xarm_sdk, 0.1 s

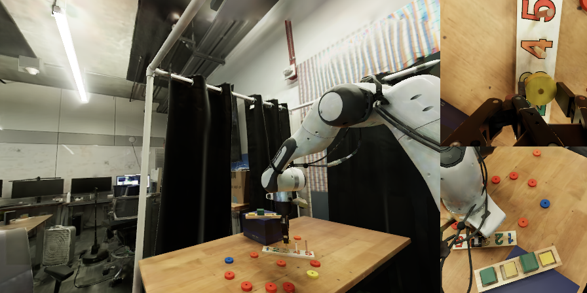R 597 -107 63, 0 1 -100, -69 72 1, 35. Camera -62 505 381, 90 -42 14, -41 -91 -5
arm.set_servo_cartesian([597.1, -107.0, 62.9, 179.7, 0.1, -136.3])
arm.set_gripper_position(363)

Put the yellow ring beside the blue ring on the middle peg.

arm.set_servo_cartesian([597.8, -106.4, 60.2, 179.7, 0.1, -136.4])
arm.set_gripper_position(0)
